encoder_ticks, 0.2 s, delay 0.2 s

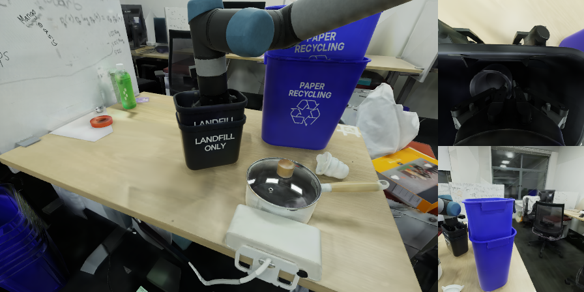R joints -179 -49 72 -113 -97 23, 739 119 131, 0 -12 -99, -37 -92 11, 9. Camera 321 445 406, 65 -52 -55, -62 -79 1
13,1492,2862,765,945,2307,9

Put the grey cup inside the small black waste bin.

13,1494,2866,761,945,2307,0
